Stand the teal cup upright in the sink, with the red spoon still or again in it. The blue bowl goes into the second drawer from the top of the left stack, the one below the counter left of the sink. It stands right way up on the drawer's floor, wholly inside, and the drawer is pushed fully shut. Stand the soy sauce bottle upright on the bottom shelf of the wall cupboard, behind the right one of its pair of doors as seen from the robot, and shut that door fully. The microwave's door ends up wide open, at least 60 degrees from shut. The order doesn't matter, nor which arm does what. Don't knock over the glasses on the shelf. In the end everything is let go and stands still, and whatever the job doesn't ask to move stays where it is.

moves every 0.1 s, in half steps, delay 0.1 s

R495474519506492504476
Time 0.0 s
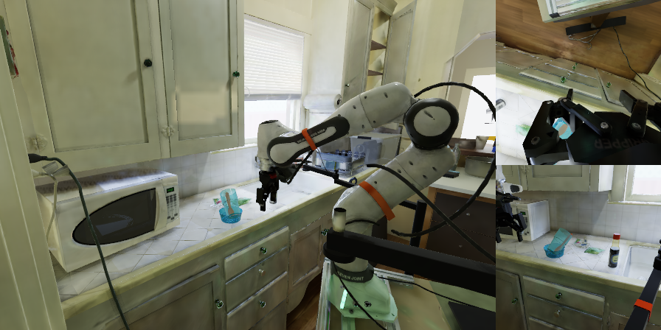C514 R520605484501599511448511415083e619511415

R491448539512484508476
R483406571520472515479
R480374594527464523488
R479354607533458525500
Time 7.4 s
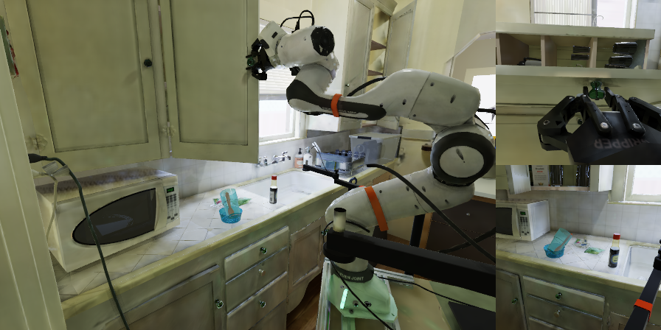C514 R498465486448501585501600499032e623525390

R417500366502518504490
R412500375499518503490
R418500398499518503490
R424500415499518503490
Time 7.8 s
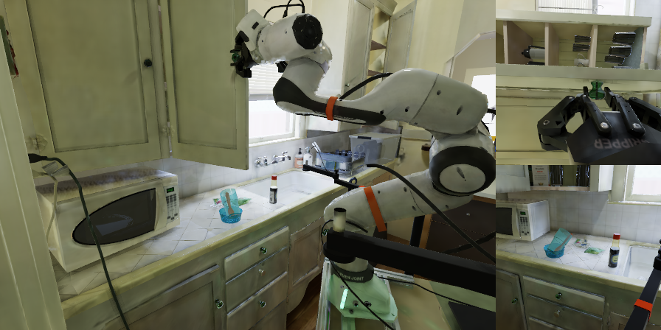C514 R486465464451500587501600501032e616527384

R450500450499516503490
R473500477499512503490
R489500494499510503490
R497500503499508503490
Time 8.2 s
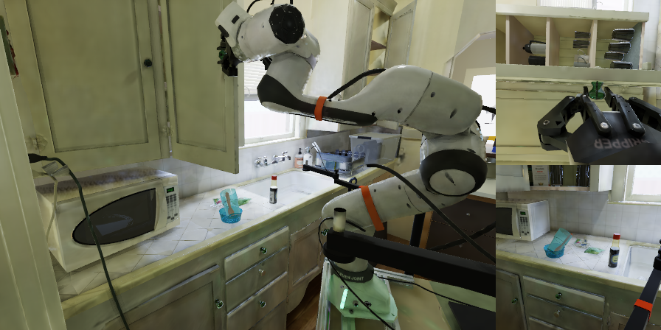C514 R478465455454500589501600501032e610526382

R500500504500508504490
R500500504500508504490
R500500504500508504490
R500500504500508504490
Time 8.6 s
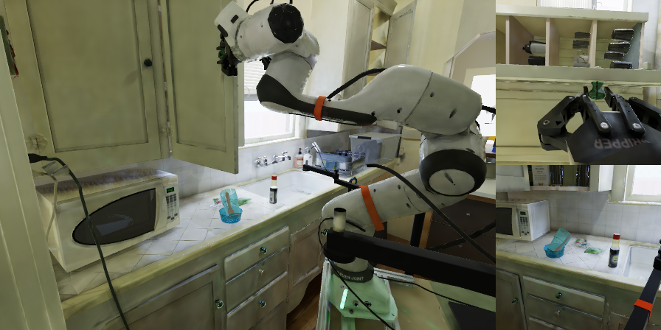C514 R478465455455500589501600500032e609526382

R500500504499506503490
R501500506
R501500506
R501500506
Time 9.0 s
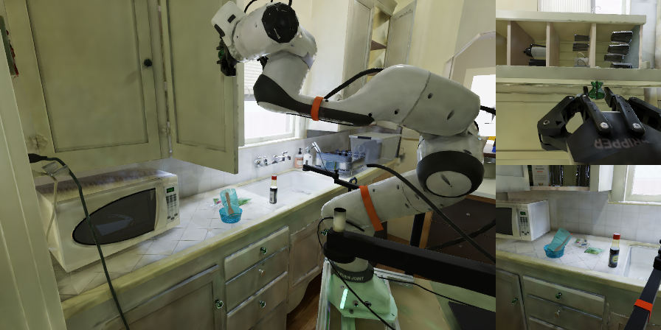C514 R478465455458500591500600500032e608526381

R500500504
R500500504500500500528
R500500504500500500528
R500500504500500500528
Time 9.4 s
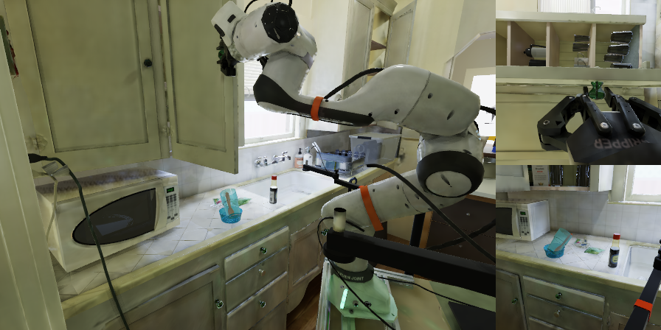C514 R478465455458500591499600500035e607526381

R500500500501498497521
R523498468503498497513
R546498441503496497505
R581514436492496506524
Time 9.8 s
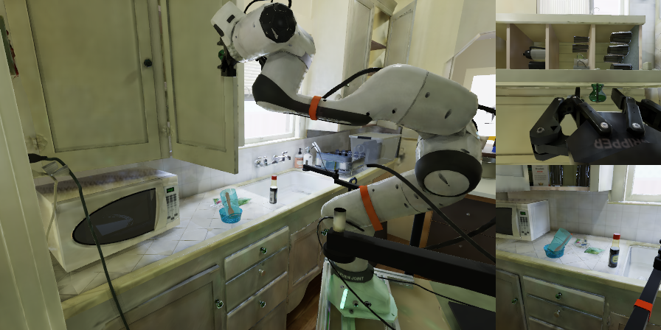C514 R478465456458500591498600499059e608526381

R615532443480494513524
R627558490463492525521
R625582537452488534513
R615604578441488541505
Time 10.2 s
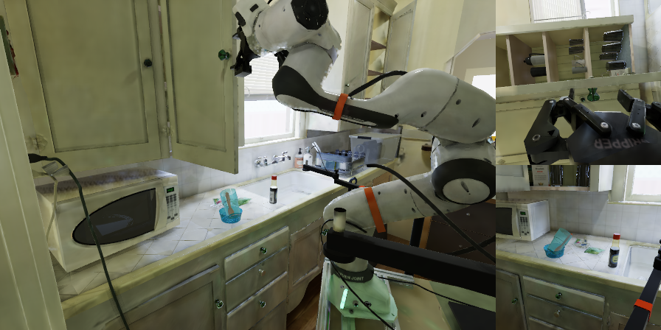C514 R491466450455506589489599488081e618530382

R607616600439490544500
R593626608440492544500
R583632610447496543500
R571640613454502540500
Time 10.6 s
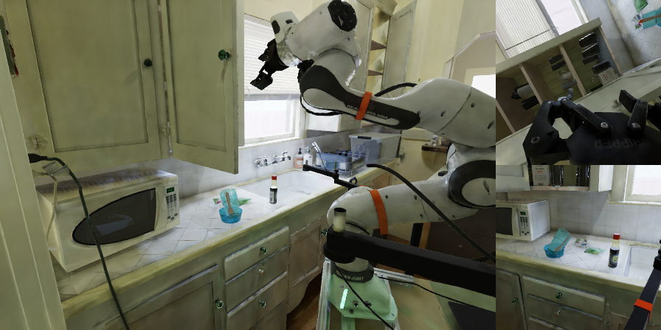C514 R507479466451523584469585458083e631536386

R562644612461508535500
R553646612465514530500
R550646614468518527500
R549644618472520525500
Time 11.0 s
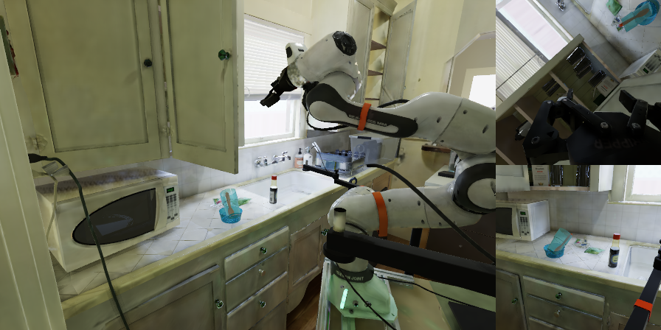C514 R516497486452534581452567444083e636540387

R548642621471522524500
R547640622471522524500
R544640620471520524500
R538638621471520524500
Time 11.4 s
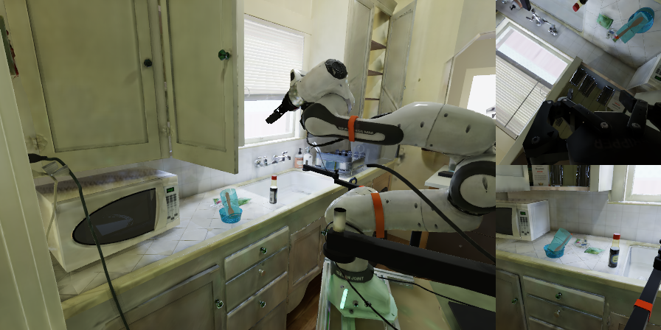C514 R525516505459541581437551442083e633540384

R534640623470520522500
R530640624468520523500
R529640625468520523500
R525640627468518523500
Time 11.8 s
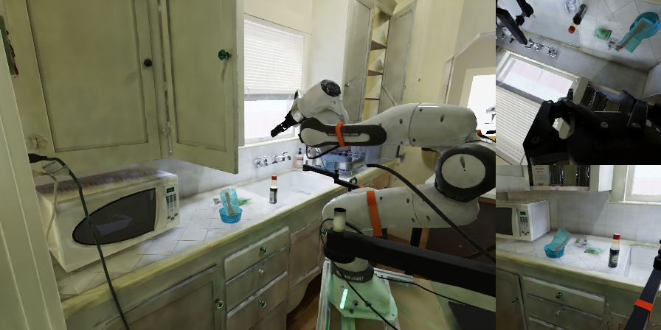C514 R533534525464549579424534445083e625533385

R525640627468518521500
R523640627468518521500
R521640628468520521500
R518638630469520520500
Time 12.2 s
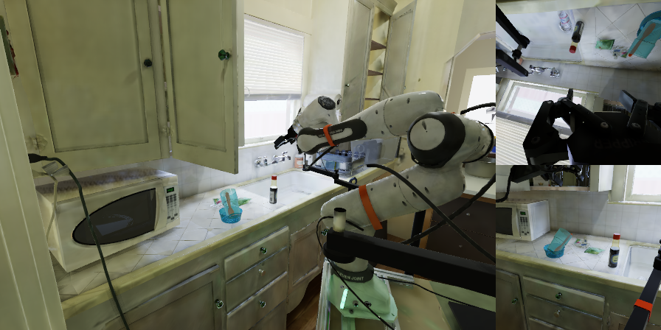C514 R541553544467558575415515450083e616519395

R514638631473520518500
R503646626479520516500
R488654617484518514500
R468666601493516510500
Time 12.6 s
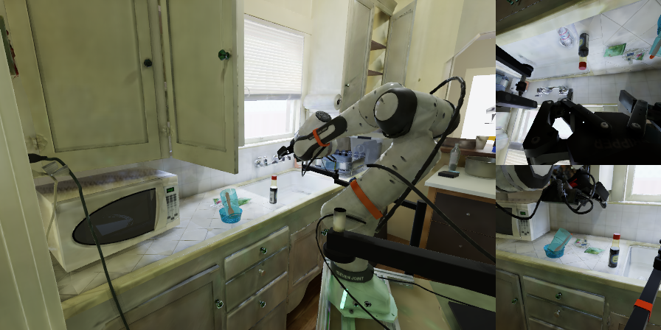C514 R548573563471564571408500462083e606507416

R455672592500514504500
R446680581507514501500
R443684573513514499500
R447668563514510496500
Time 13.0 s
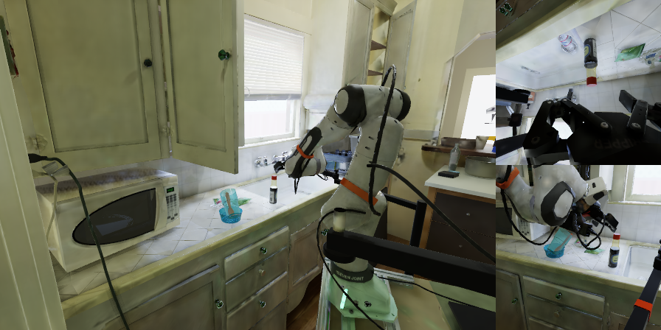C514 R546596576475563574404496472083e589503442

R453650553515508494500
R466596537510502493500
R475548522508498494500
R477510508507496495500
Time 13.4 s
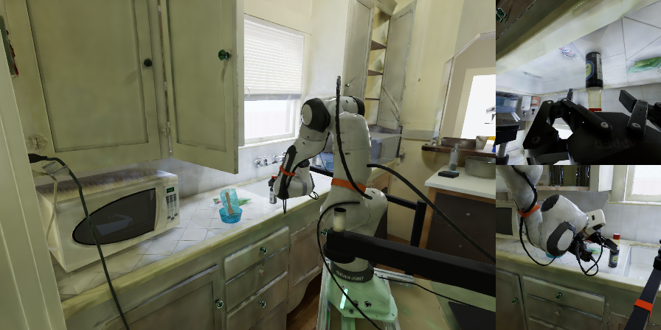C514 R542618584481560578402497478083e571509466

R480490498505494498500
R480486489505494496500
R480490485503494497500
R484492483503494497500
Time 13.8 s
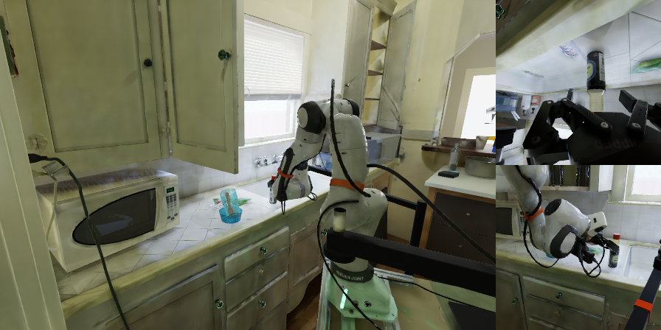C514 R541619586482559579402499478083e569511469

R486494484
R496496486
R503498488
R504500489
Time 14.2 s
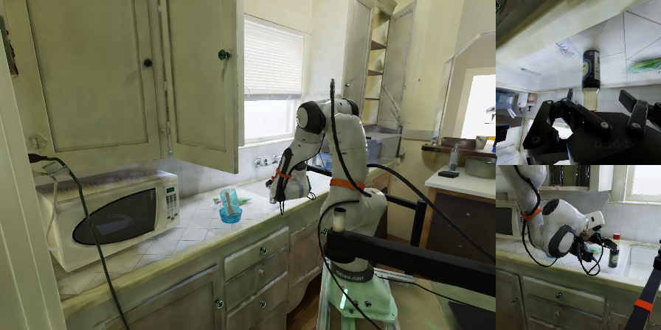C514 R539618585481558579403500476083e569511468

R503498492
R502498495
hold
hold
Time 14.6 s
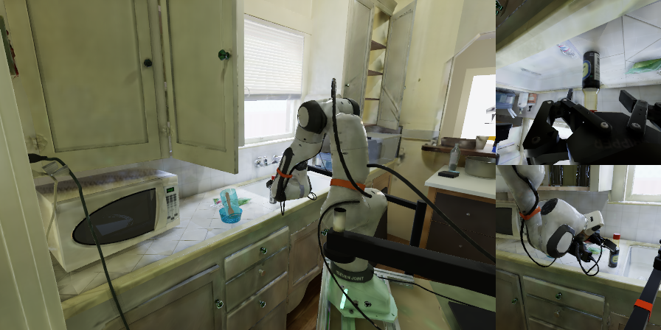C514 R539618584481558579403500476083e569510468

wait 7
R495518519
R493536538
R486552558
R483566575
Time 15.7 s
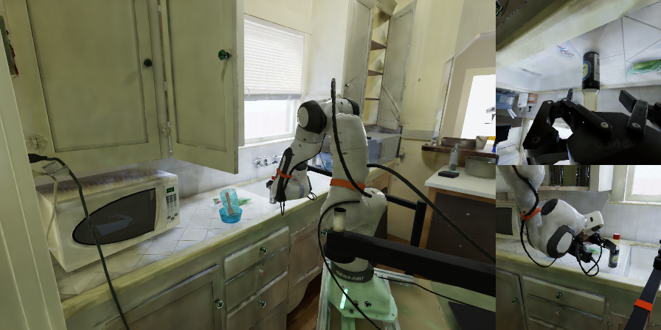C514 R539619585481558579403501476083e568511469

R481564582
R480556583
R483540566502500504460
R486526548502498504460
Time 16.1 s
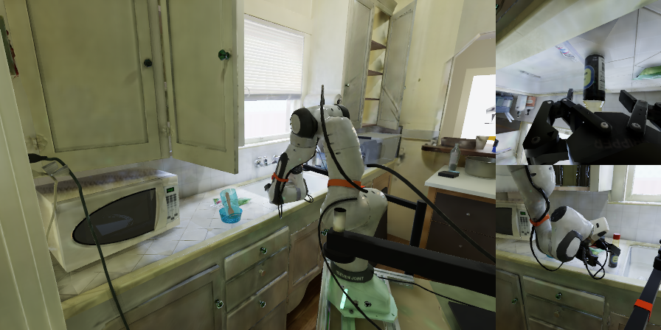C514 R537626594482559579403502477080e564517477

R489516531500498504460
R492512521501498506460
R495510518500498504460
R494510516500498504460
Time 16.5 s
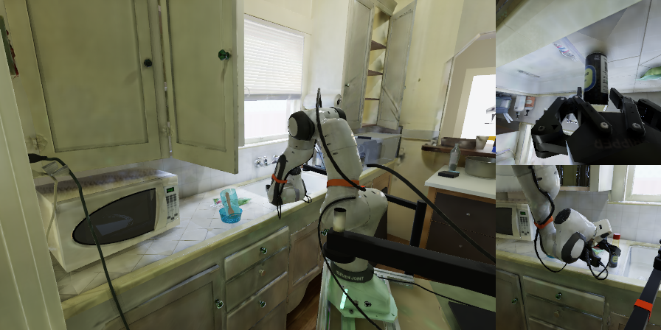C514 R537627596482559579403501476050e563519480

R497510514502500504460
R498510510501500502460
R499478503501500502460
R500448496498500501460
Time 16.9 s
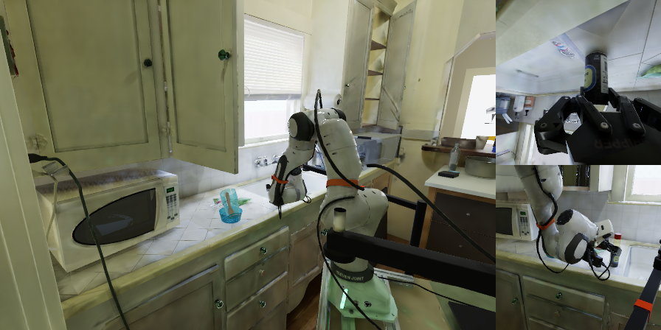C514 R536627598481558579403500476044e564519481

R494400485498496501490
R486354478498494501490
R477308467500488500490
R473286453499486498490
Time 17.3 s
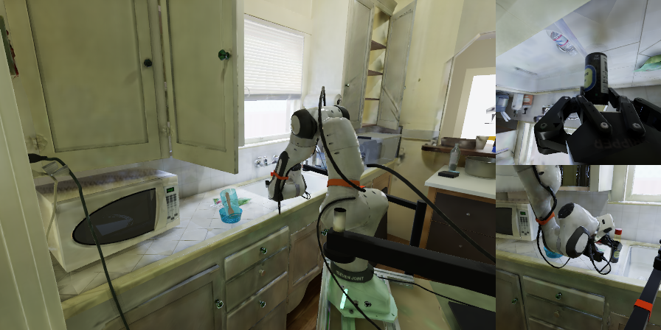C514 R534619599479558579403499475044e566516476

R471280439499482498490
R468286427497482497490
R470296421497482497490
R470304421497482499490
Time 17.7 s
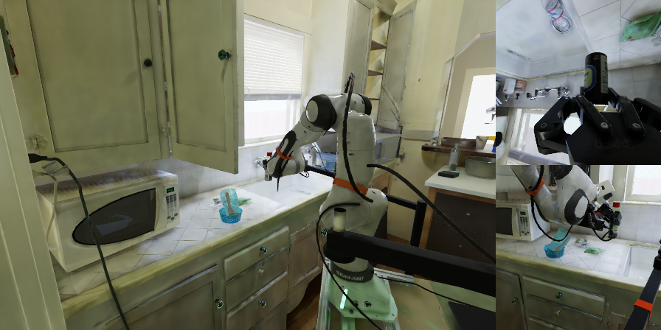C514 R528589596473557578405500468044e576506458

R453314418497480499490
R437322416497478499490
R415342411497474499490
R397358405497472499490
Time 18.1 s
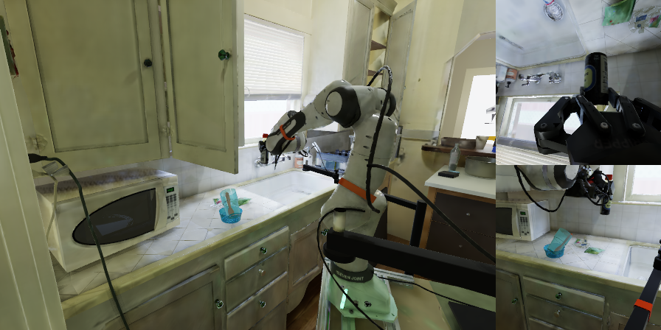C514 R521562588467557575408500460044e585502441

R377384399497472499490
R364404394497472499490
R355420393497472499490
R353430394496472502490
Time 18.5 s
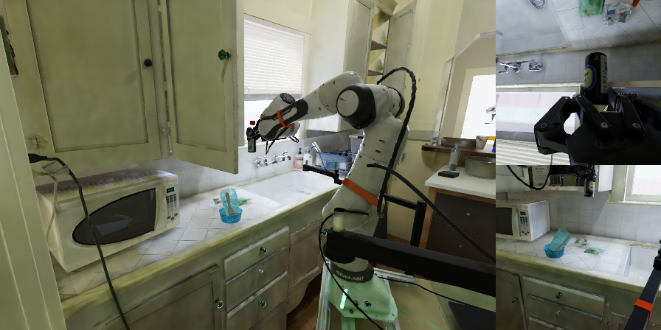C514 R501546575458558570415501448044e589502434

R354432396496474502490
R356432399496474502490
R372436412496478502490
R387444427496482502490
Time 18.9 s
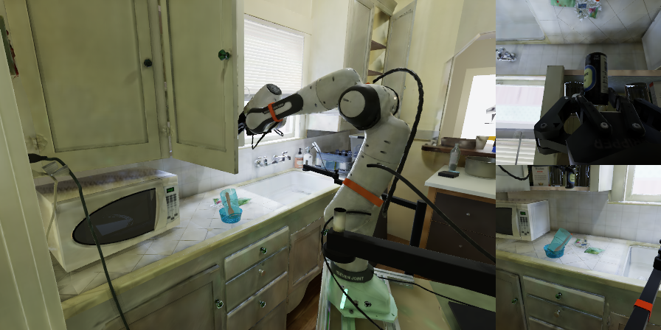C514 R476536558447558563424501435044e587501434

R428460455496488502490
R462474477496494500490
R487484490
R498486495
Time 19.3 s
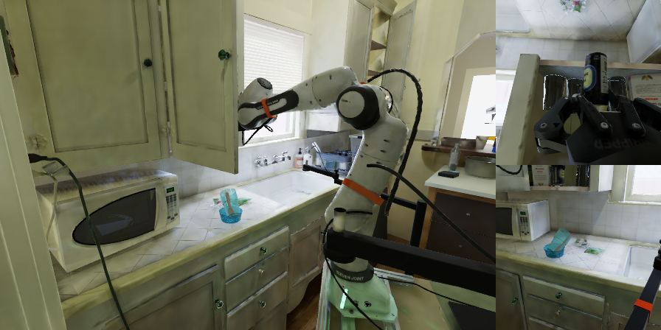C514 R467533554444558560427501431044e585501434

R500484491
R502484490
R501484488
R501490488
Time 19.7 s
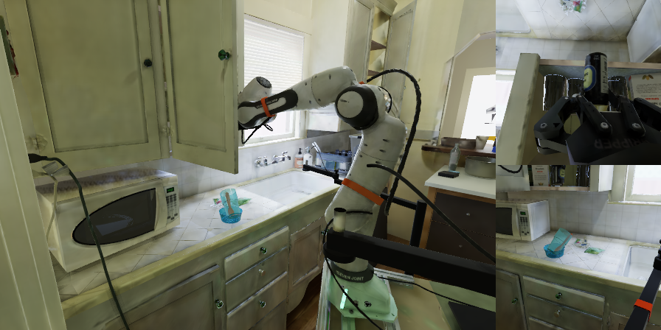C514 R467532554445558560427501432044e585501435

R501494488
R502498490
R503500492
R505502496
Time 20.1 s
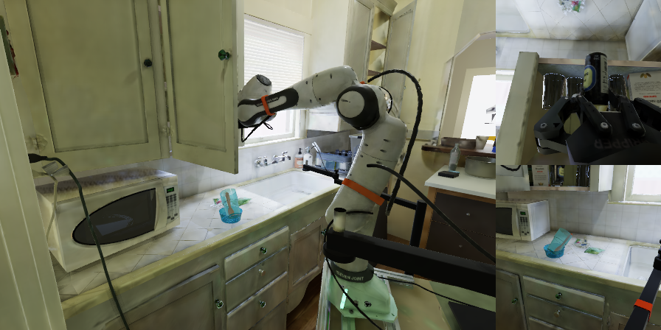C514 R466531553444559559427500431044e585501435

R503502497
R504504498
R504504498
R501504497
R501504497
R502504499
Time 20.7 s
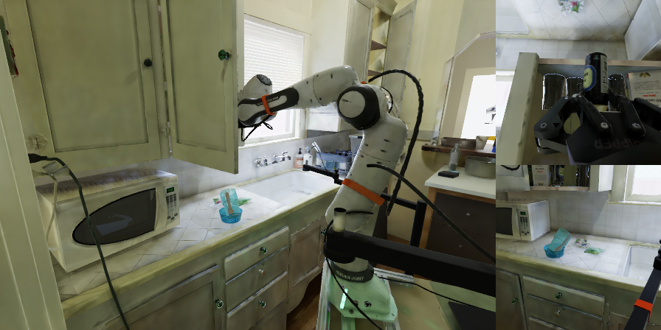C514 R466531553444559559427499431044e585501435

hold
hold
hold
hold
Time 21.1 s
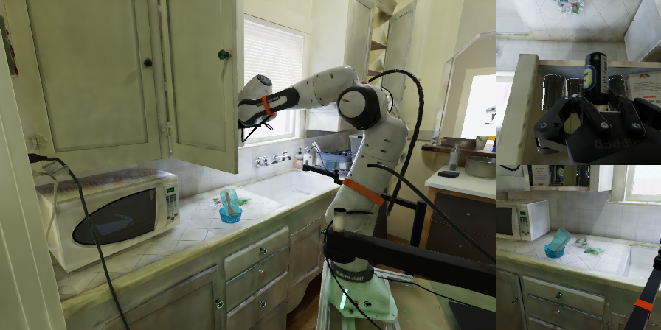C514 R467532553444559558427499431044e586501435

hold
hold
R476500526
R454500549
R425500579
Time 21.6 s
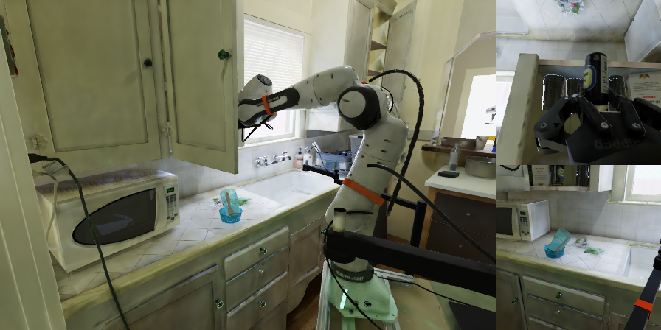C514 R466532553444559558427500431044e584502436

R400500605
R383502621
R376504626
R396510607
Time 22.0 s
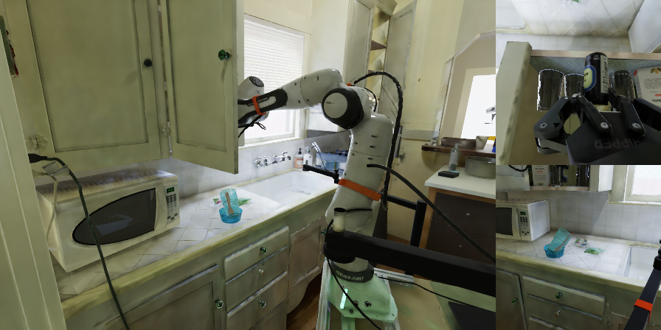C514 R457532563444559559427500431044e576503444

R418516582
R445522555
R464522533
R477514521
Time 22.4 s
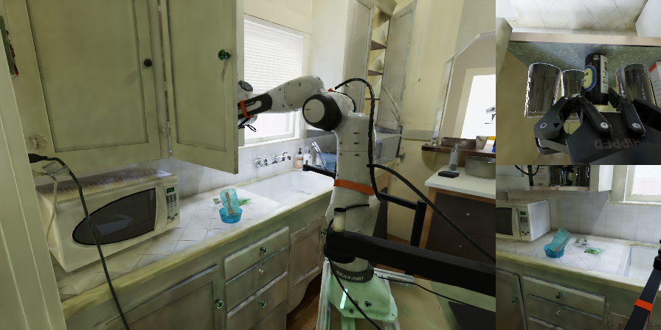C514 R447536573444559558428500431044e566506454

R481504517
R485504515
R484504514
R484504514
R485504515
R485504515
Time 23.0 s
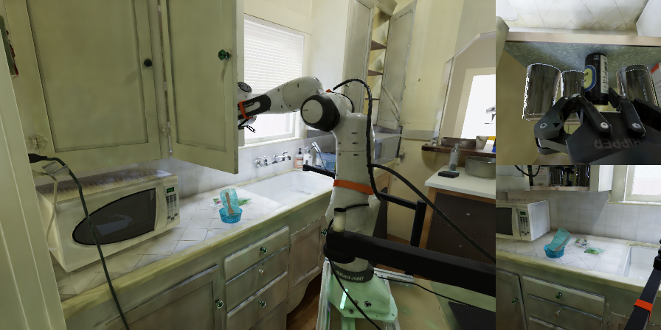C514 R447536574444559558428500431044e565507455

R488504512
R492504508
R497504503
hold
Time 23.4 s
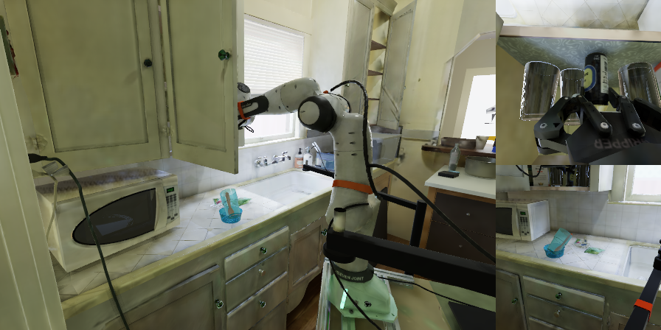C514 R445536575444558559428500431044e563508456

R501504497
R503504497
R503504497
R503504497
R503504497
R503504497
R503504497
R503504497
R503504497500500500528
R503502497500500500528
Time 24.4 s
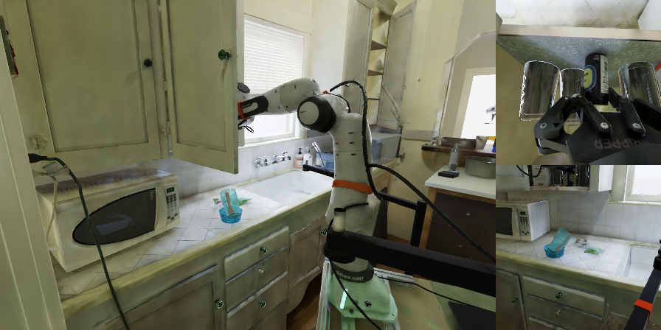C514 R445536576444558559428500431044e563508456

R503502497500500500528
R505502496500500500521
R505502496500500500513
R505500496500500500505
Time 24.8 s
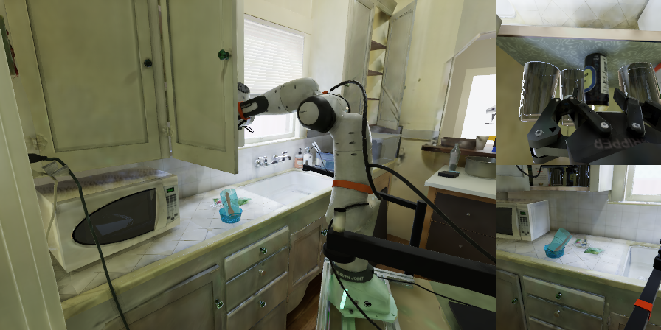C514 R445537575444558559428500431069e563508456

R526494475
R547488453
R571480428
R588476407
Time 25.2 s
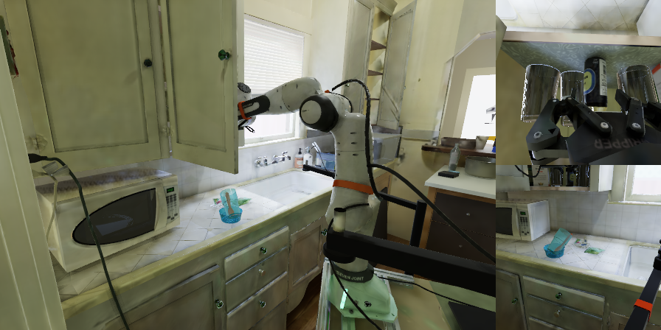C514 R447537573444559558428500431072e566506454

R608476383
R622478366503500503500
R633480355506502504500
R636484347509502505500
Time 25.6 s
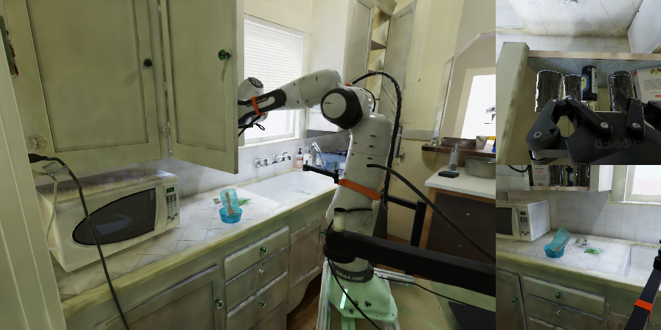C514 R462532557443559558428499431072e582503438

R637486344509502505500
R636488342509502505500
R634488343508502503500
R634488343508502503500
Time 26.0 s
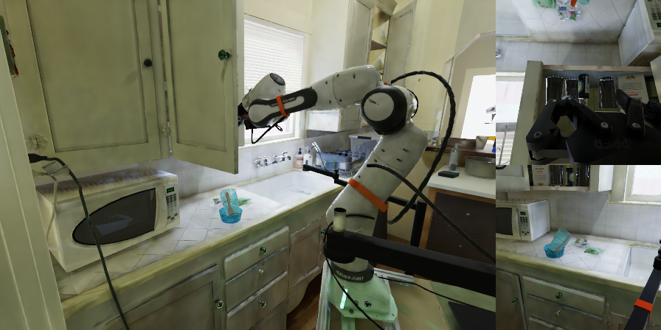C514 R478529538442556559428498430072e600504422

R628488339507502501460
R623486337506504499460
R614486332506504499460
R607484331506504499460
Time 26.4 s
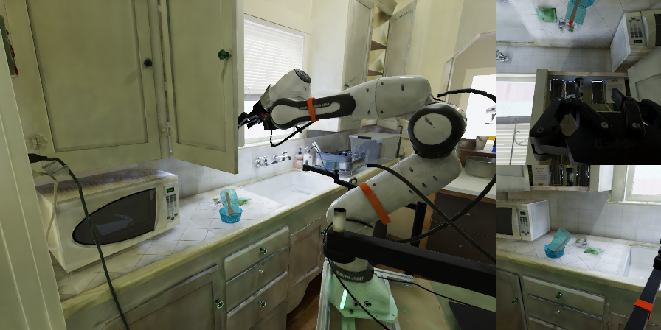C514 R496526512440554559429498430051e621519401

R597486329504506500460
R589486328504506500460
R567490324503512501465
R549496322503516501474
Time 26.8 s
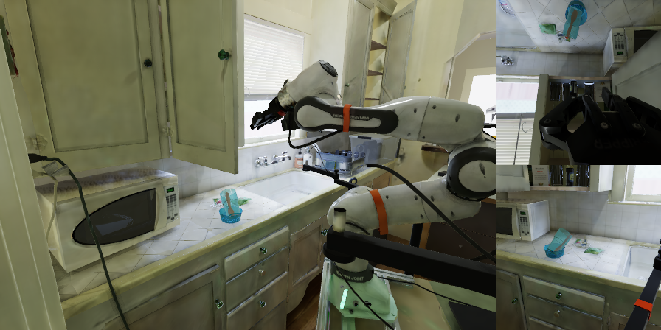C514 R507524489441554560429499430021e635537389

R515506325503524501483
R489514330502532499491
R459520341502540499500
R434518350499544498500
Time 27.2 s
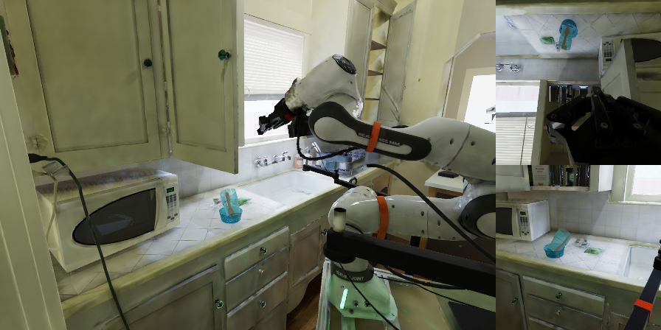C514 R509526461446554565423499436000e639553381

R419518359499548498500e395476426
R406516364498550496500e371462425
R382518390498552496500
R364518413497554497500
